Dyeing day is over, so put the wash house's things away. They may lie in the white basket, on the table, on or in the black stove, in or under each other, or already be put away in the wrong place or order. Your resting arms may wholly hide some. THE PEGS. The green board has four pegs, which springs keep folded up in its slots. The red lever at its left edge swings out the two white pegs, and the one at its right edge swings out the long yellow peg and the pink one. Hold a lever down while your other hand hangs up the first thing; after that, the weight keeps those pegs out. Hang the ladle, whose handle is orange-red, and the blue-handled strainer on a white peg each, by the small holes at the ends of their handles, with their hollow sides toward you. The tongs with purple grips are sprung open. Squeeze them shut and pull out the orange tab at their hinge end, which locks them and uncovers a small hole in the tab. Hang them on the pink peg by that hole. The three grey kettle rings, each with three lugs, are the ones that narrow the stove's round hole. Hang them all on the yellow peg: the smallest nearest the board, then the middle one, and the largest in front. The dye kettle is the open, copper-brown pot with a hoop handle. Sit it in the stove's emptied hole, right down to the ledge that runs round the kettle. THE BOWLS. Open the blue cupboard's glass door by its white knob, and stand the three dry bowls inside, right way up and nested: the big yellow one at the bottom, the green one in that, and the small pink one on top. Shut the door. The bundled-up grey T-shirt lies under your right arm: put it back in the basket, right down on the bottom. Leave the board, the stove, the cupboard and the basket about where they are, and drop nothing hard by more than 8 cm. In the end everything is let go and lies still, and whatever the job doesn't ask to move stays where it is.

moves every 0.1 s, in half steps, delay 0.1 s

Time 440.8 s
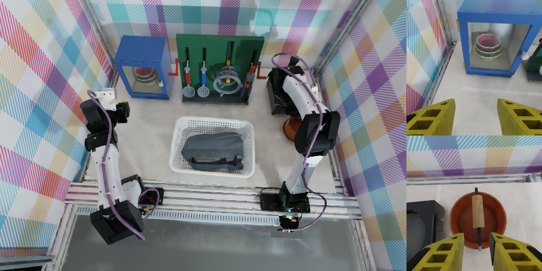C562 R606690379571571496495499400026 L420674376496542590600500505044

hold
hold
hold
R504508508504496502515
R511516513506494502515
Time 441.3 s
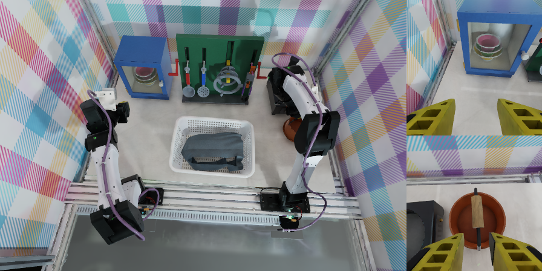C562 R606690379571571496495499400030 L420674376496542590600500505044

R525530511506492502508
R536540506508492500500
R536534504510492499500
R532516506514494501500
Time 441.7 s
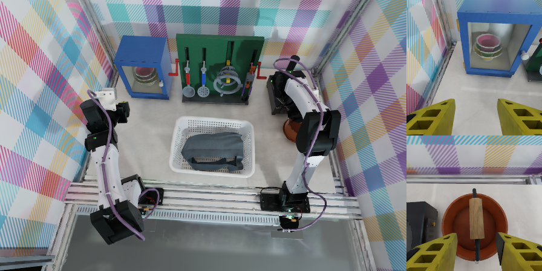C562 R610697379570571493496494400041 L420674376496542590600500505044

R527504511516494499500
R524504509516496499500
R518502503514496499500
R514498501512498499500
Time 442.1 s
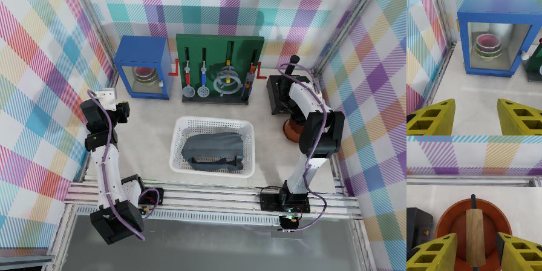C562 R615702378570571493496494400041 L420674376496542590600500505044

R508488504512498499500
R504486506514498497500
R500484506514498497500
R500486506514498497500
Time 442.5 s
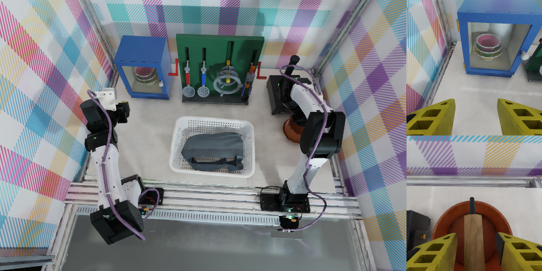C562 R616702378570571493496494400041 L420674376496542590600500505044

R500484504512498499500
R500484504512498499500
R500486504510498499500
R500492504508498498500
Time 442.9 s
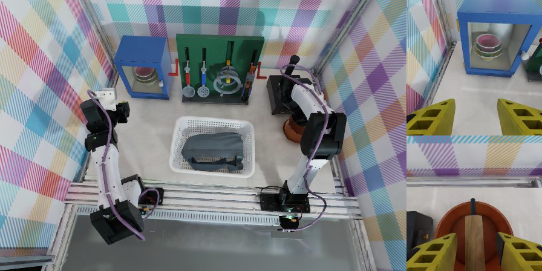C562 R616701378570571496496498400041 L420674376496542590600500505044

hold
hold
hold
hold
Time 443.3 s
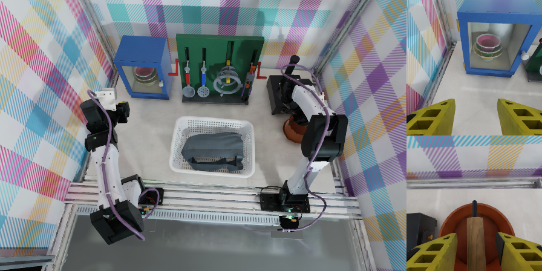C562 R617700378570571498496500400041 L420674376496542590600500505044

hold
hold
R500500498498500500460
R500502498498500502460
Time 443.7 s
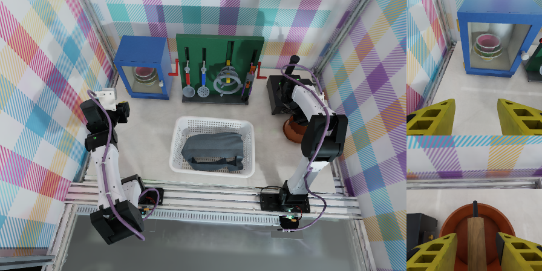C562 R617700378571571498497501400030 L420674376496542590600500505044

R500502498498500502482
R500502498498500500484
R498500498498500500484
R498500498498500500484
R500498494
R500494492496500500490
R497474488492498500490
R495454484490494503490
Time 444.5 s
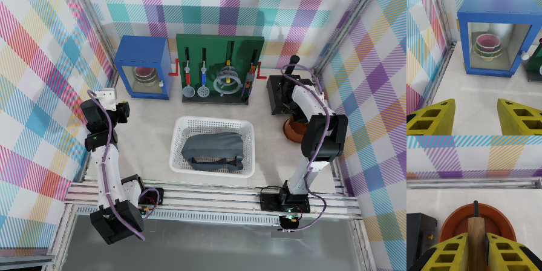C562 R617700378571571498497500400017 L420674376496542590600500505044

R487420481490482503490
R479390483494472502490
R464362494502452502490
R452348506508436504490
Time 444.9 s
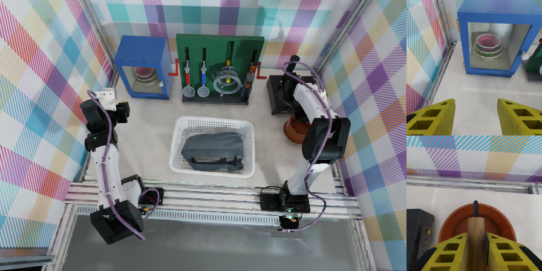C562 R615693376570572500505495400017 L420674376496542590600500505044

R448358541512426499490
R450370575514420495490
R460400620516424491490
R466418654521430489490
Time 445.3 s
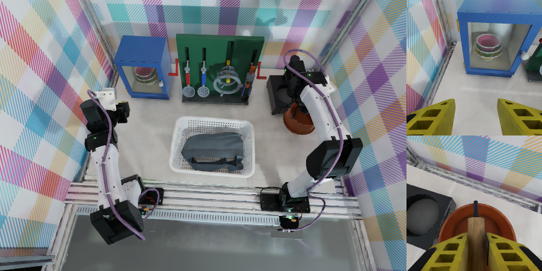C562 R608674379565572525539497408017 L420674376496542590600500505044

R475434674527440487490
R481450685529450484490
R489468681527458485490
R501468672529466484490
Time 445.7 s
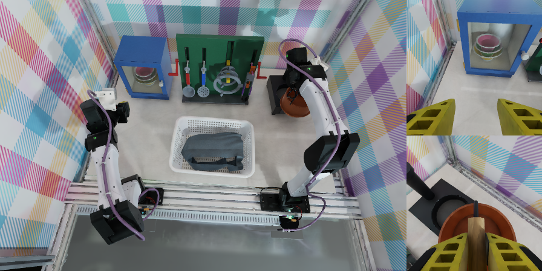C562 R605670399558568544564496423017 L420674376496542590600500505044

R508470648533474488490
R509468630536480490490
R505478598534488494490
R502488578530492498490
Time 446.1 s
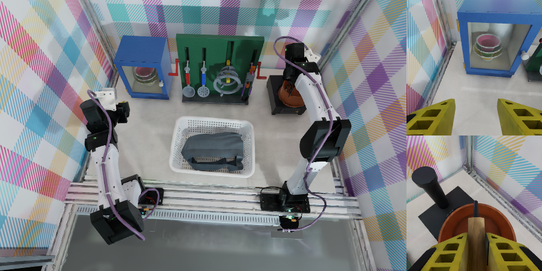C562 R606674414556564552572493431017 L420674376496542590600500505044

R501492556526496501490
R502500544520498503490
R502496540518498503490
R502486542520498503490
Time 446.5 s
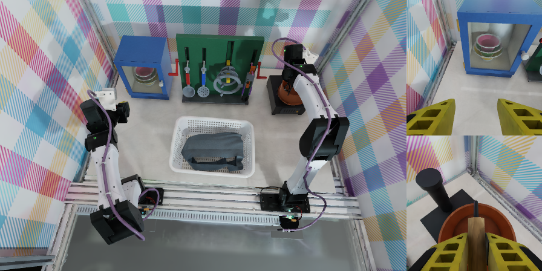C562 R606677416556563554573493432017 L420674376496542590600500505044

R502482542522498503490
R500482542522498503490
R500482542522498503490
R500478542522498503490
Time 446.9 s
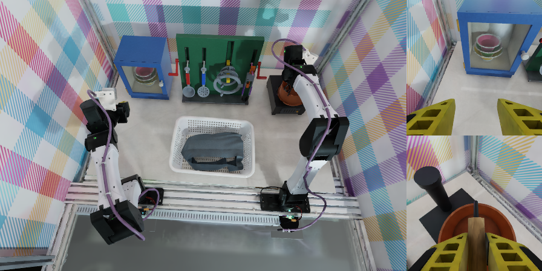C562 R606677417556563554574493433017 L420674376496542590600500505044

R500478540522500503490
R500480532518500501490
R499480526516500501490
R499478520514500501490
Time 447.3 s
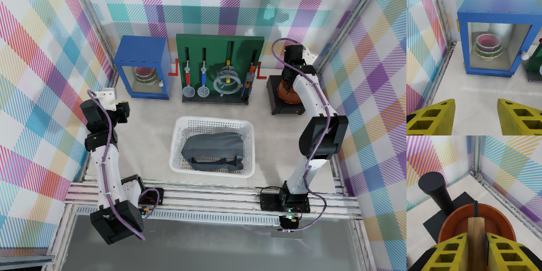C562 R606677420555561557574496432017 L420674376496542590600500505044

R499480514510500501490
R500484508506500500490
R500488504
R500490502
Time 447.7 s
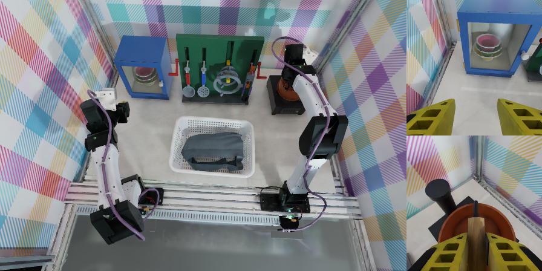C562 R606676421555559559574499433017 L420674376496542590600500505044

R500490502
R500492502
R500494500
hold
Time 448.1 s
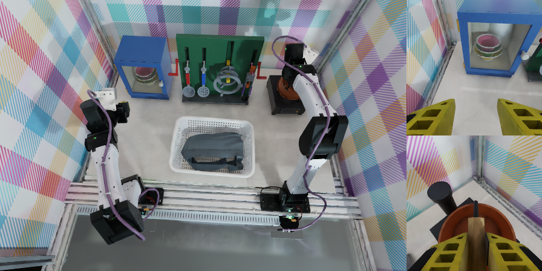C562 R606675422555558560574500433017 L420674376496542590600500505044

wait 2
R502504500504500500490
R504508502506500498490
R504518500506500498490
R506530494
R503532488
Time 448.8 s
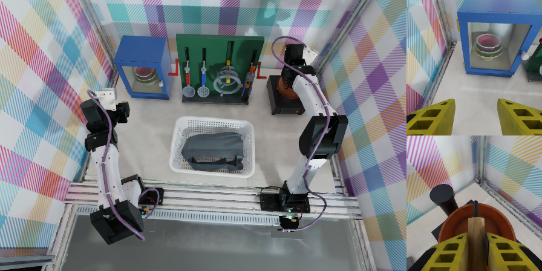C562 R606677423555557561574501433017 L420674376496542590600500505044

R503526486
R497516480502502500490
R493506474
R488498471
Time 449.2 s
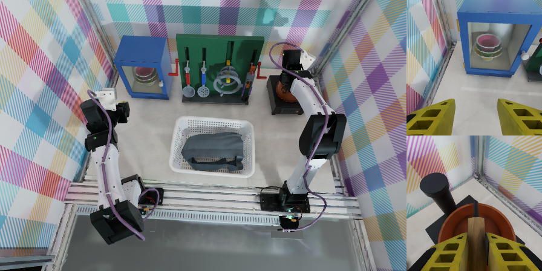C562 R606681422556557560574499433017 L420674376496542590600500505044

R484496467502500500490
R488496469498500502490
R489490473
R493496474494500506490
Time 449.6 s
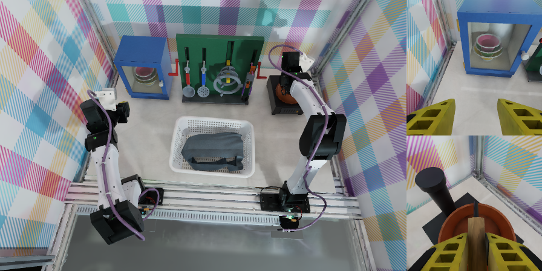C562 R606683421556557560574499433017 L420674376496542590600500505044

R495502478489500511490
R499504482485500513490
R499506488483498515490
R504516494483500517490
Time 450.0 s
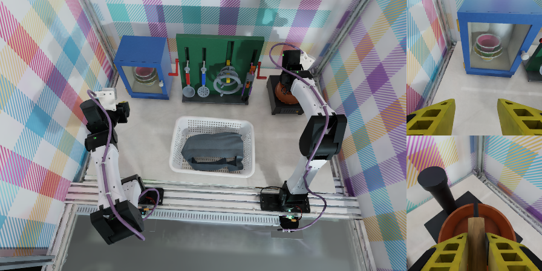C562 R606681421554560559575499433017 L420674376496542590600500505044

R508532496479500517490
R508540496477500515490
R506536498481500515490
R500528492485500511490
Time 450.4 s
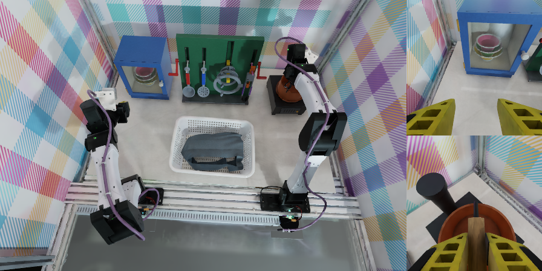C562 R608681424551565557574500433017 L420674376496542590600500505044

R498528492488500509490
R496534494490502507490
R498536496492502506490
R498542494492502506490
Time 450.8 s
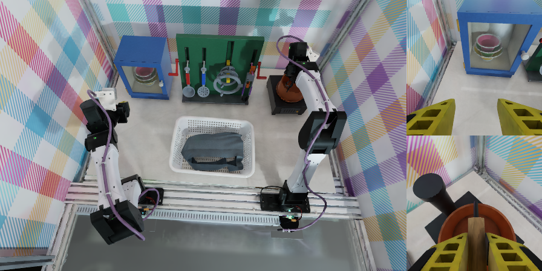C562 R609681424550566556574500433017 L420674376496542590600500505044

R500548494490502507490
R500550494490502507490
R500550494490502507490
R500550494490502507490
R500550492490502507490
R500550494490502507490
R500550494490502507490
R498548494490502507490
R498548494490502507490
R498548494490500507490
R498544492492500506490
R497538490494500508490
R499528488498500506490
R501518484500500504490
R501510480502500504490
R501500478502498504490
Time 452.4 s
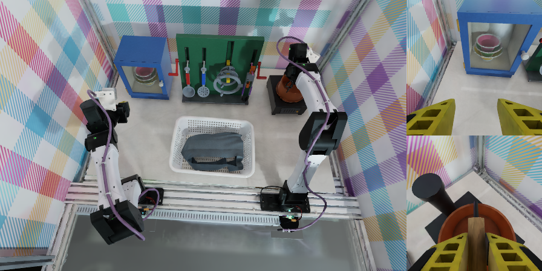C562 R609682424550565557574502433017 L420674376496542590600500505044

R503496476
R501490474502498504490
R501490476
R501490476
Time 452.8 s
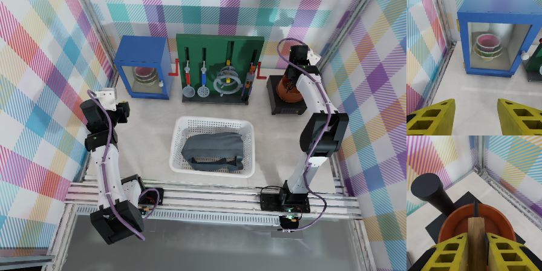C562 R609682423549565558574504433017 L420674376496542590600500505044

R501488478
R501488478
R501488478
R501488478
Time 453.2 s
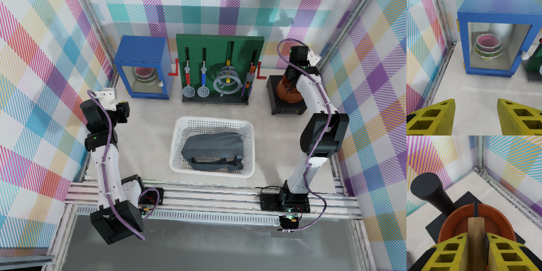C562 R609682423549565558574504433017 L420674376496542590600500505044

R499484482
R497470486
R499470486
R499478490
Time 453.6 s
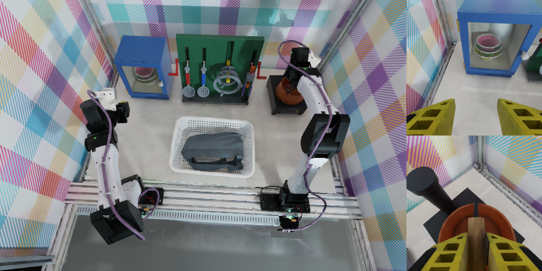C562 R609682421548566558574505433017 L420674376496542590600500505044

R500492494
hold
R500506502
R500504502
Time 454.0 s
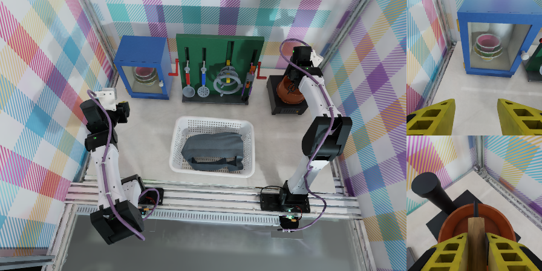C562 R609680420548565559574506433017 L420674376496542590600500505044

R500504502
R500504502
R500504502
R500504502
R500504502
R502504502
R502504502
R502504502
R502504502
R502504502
R502504502
R502508502
R502510502
R500514504
R500518506
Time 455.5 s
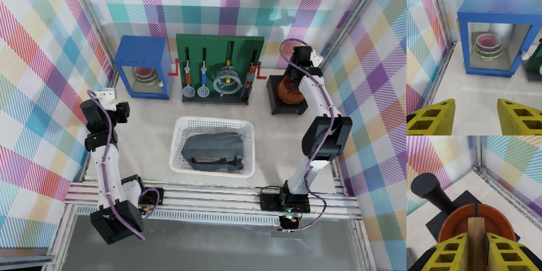C562 R610680420548565559574505433017 L420674376496542590600500505044

R500524506
R500532506496500500490
R500538506492500500490
R498544508488500501490
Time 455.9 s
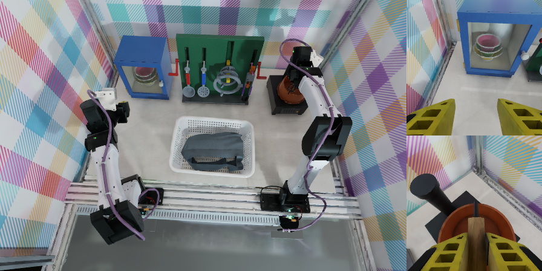C562 R610680420549565559574505433017 L420674376496542590600500505044

R498542506488500501490
R498540506486500501490
R500534506486500501490
R500528504486500501490
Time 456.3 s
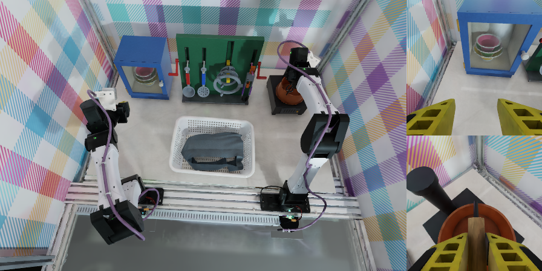C562 R609684422549566557574503433017 L420674376496542590600500505044

R500522506488500501490
R501522510488500503490
R500520508490500503490
R500520506492500502490
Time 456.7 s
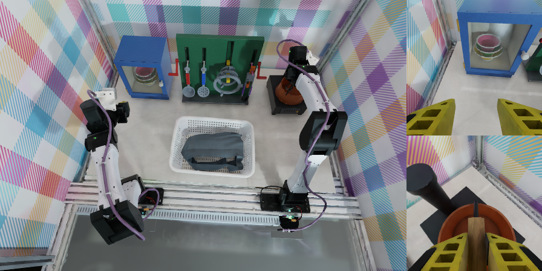C562 R609685423549568555574501433017 L420674376496542590600500505044

R500520502494498502490
R500518502
R500518502
R500518502
R500518502
R500518502
R500518502
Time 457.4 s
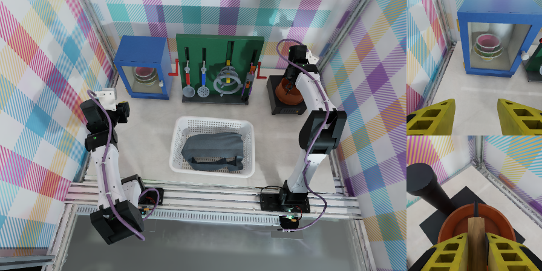C562 R609685423549568554574500433017 L420674376496542590600500505044

R500516500
R500516500
R498516500
R498516500
R498514500
R498514498496500502539
R498516498496500502539
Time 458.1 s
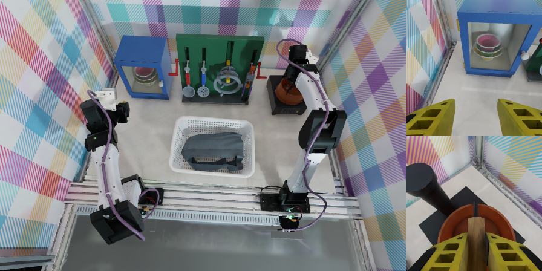C562 R610686424549569554574500433026 L420674376496542590600500505044

R496512498498500502528
R492494496
R490486495
R492488492
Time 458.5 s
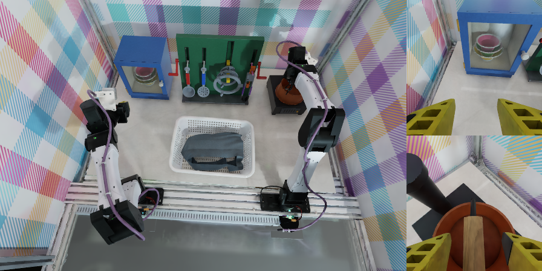C562 R611689424549570551574498432054 L420674376496542590600500505044

R487480485500498502500
R485472477498500502500
R478450469
R474428463
R464400464512494499500
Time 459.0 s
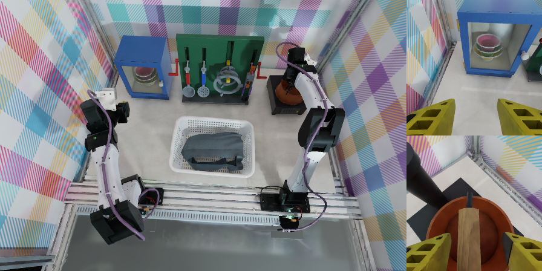C562 R610691422549573548574495432054 L420674376496542590600500505044

R458376464520490499500
R458372452528480497500
R455384442530472492500
R454412424529462488500
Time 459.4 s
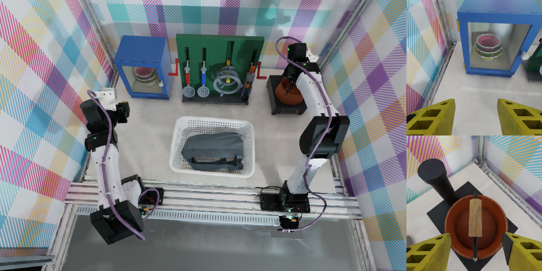C562 R604677414545569557578500438054 L420674376496542590600500505044

R450420426535456486500
R448430417539452484500
R447432413545450482500
R449448410545452482500
